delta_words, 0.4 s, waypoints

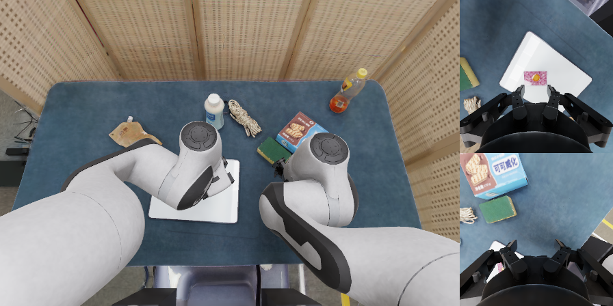R 190 743 172, 0 100 0, 51 1 -86, 85. L -53 762 204, -2 100 1, -86 -1 -51, 52. Camera 877, 3 93 36, 100 -3 0

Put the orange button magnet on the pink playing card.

R right 0 tipaway 0 open 1 L right 2 down 2 tipnear 1 tipright 1 open 1
